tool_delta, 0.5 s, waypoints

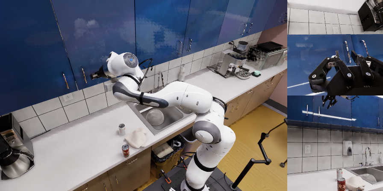R -278 510 821, -66 55 51, -67 -11 -73, 43. Camera 1200, 0 62 78, 100 0 0

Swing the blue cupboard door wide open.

R478522497497493484499
